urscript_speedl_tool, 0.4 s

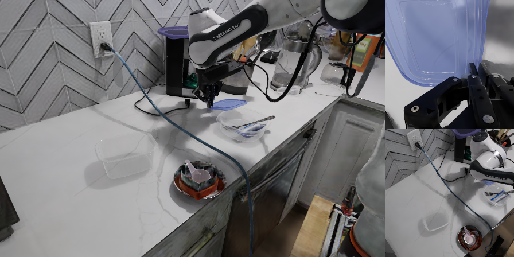R 90 439 883, 19 98 10, -83 21 -52, 9. Camera 470, 3 53 85, 100 -5 0

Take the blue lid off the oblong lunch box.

speedl(in_tool([0.001, 0.000, 0.002, 0.00, 0.01, 0.01]), a=5)
rq_move(187)
